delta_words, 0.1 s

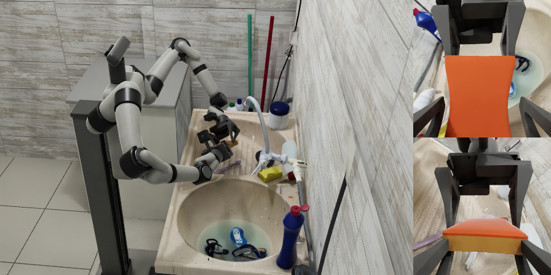R 60 1063 1486, 28 22 93, 81 -57 -11, 57. L 73 1075 1525, 6 29 -95, -79 59 13, 78. Camera 1204, 0 56 83, 100 0 0

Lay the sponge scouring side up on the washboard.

R right 0 tipaway 0 close 11 L right 1 up 3 tipright 1 close 1
